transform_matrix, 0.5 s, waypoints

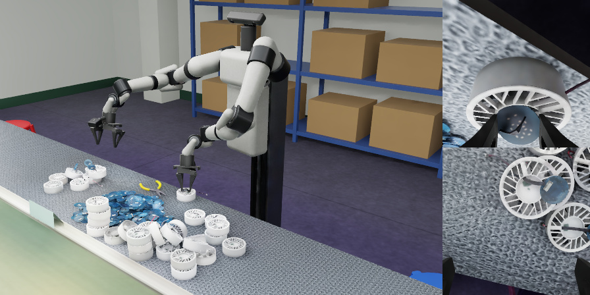R 442 -433 157, 24 10 -97, 42 -91 1, 89. L 303 -53 39, 24 23 -94, -71 71 -1, 30. Base. Camera 1280 1316 824, -61 -72 -34, -76 65 0
right matrix: 0.876 0.420 0.236 0.442 0.408 -0.907 0.101 -0.433 0.257 0.007 -0.966 0.157; gripper: 0.089
left matrix: -0.663 -0.708 0.242 0.303 -0.671 0.706 0.226 -0.053 -0.331 -0.012 -0.943 0.039; gripper: 0.030
base: 0.000 0.000 0.000

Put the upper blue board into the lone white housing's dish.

right matrix: 0.877 0.417 0.239 0.442 0.407 -0.909 0.095 -0.432 0.257 0.014 -0.966 0.157
left matrix: -0.663 -0.706 0.248 0.303 -0.668 0.708 0.230 -0.053 -0.338 -0.013 -0.941 0.039; gripper: 0.045
base: 0.000 0.000 -0.001
